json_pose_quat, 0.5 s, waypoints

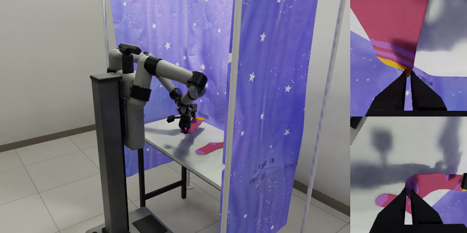R 325 -55 90, 20 21 -96, 70 66 28, 9. L 537 128 92, 59 12 -80, -55 79 -28, 9. Camera -733 -1428 823, 55 76 -34, 81 -58 0
{"right": {"position": [0.325, -0.055, 0.090], "rotation": [0.050, 0.391, 0.909, 0.135], "gripper": 0.009}, "left": {"position": [0.537, 0.128, 0.092], "rotation": [0.312, -0.322, 0.893, -0.044], "gripper": 0.009}}

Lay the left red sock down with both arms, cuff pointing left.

{"right": {"position": [0.380, -0.036, 0.092], "rotation": [0.012, 0.112, 0.983, 0.147], "gripper": 0.000}, "left": {"position": [0.453, 0.230, 0.095], "rotation": [0.289, -0.559, 0.773, 0.086], "gripper": 0.000}}
